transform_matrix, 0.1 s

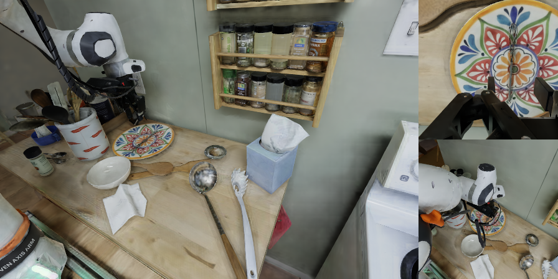R 485 83 149, 1 0 -100, -2 100 0, 50. Camera 32 -528 525, 68 43 -59, 48 -87 -8
matrix: -1.000 -0.024 0.009 0.485 -0.024 1.000 -0.003 0.083 -0.009 -0.003 -1.000 0.149; gripper: 0.050

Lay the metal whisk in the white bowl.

matrix: -1.000 -0.009 0.010 0.498 -0.009 1.000 0.001 0.092 -0.010 0.001 -1.000 0.145
